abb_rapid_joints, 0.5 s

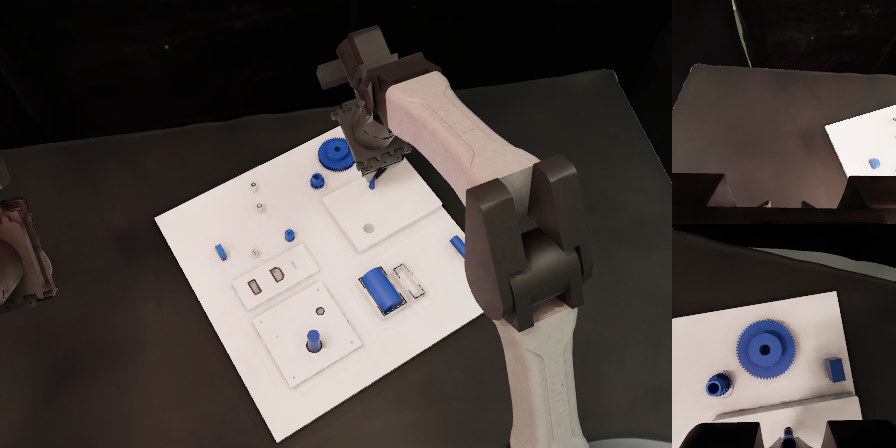R joints 9 127 108 -50 0 0, 472 -176 53, 36 5 -93, 15 -99 1, 10. L joints -1 72 72 -41 -1 0, 339 246 220, 75 1 -66, 0 -100 -1, 27. Camera -4 -3 809, 47 -12 -87, -25 -97 0
T_ROB_R: MoveAbsJ [8.9,126.7,108.2,-50.0,0.2,-0.1], vmax, fine, tool0;
T_ROB_R: g_MoveTo 9.7;
T_ROB_L: MoveAbsJ [-1.1,72.3,71.5,-40.6,-0.9,-0.1], vmax, fine, tool0;
T_ROB_L: g_MoveTo 26.5;

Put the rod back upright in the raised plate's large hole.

T_ROB_R: MoveAbsJ [8.9,119.8,95.4,-38.2,0.0,-0.5], vmax, fine, tool0;
T_ROB_R: g_MoveTo 0.0;
T_ROB_L: g_MoveTo 26.2;
